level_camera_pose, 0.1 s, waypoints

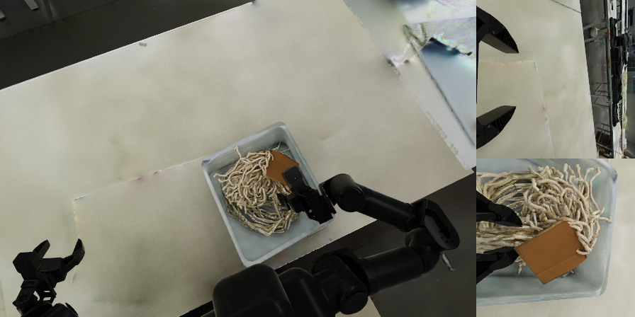R 172 1133 287, -27 88 38, 82 0 58, 35. L -545 1047 117, -4 57 82, 100 0 5, 94. Camera 1241, 0 94 35, 100 0 0
R543783322473588538582500558035 L364762279496557582600500505094

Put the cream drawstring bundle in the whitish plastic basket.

R543788319474589538582500558000
